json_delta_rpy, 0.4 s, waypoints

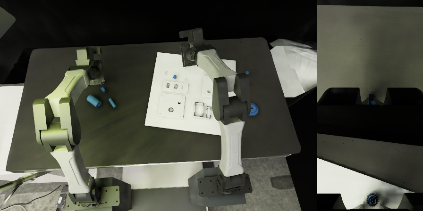R 553 -189 20, 60 7 -80, 11 -99 0, 31. L 491 229 24, 56 -1 -83, -1 -100 0, 7. Camera -20 -8 877, 40 -2 -92, -9 -100 -1

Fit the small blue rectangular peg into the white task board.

{"right": {"position": {"x": 8.4, "y": -2.8, "z": 44.4}, "rotation": {"roll": 0.3, "pitch": -3.4, "yaw": -0.5}, "grip": 0.41}, "left": {"position": {"x": -1.7, "y": -4.1, "z": 39.4}, "rotation": {"roll": 0.0, "pitch": 0.1, "yaw": 0.0}, "grip": 0.00}}
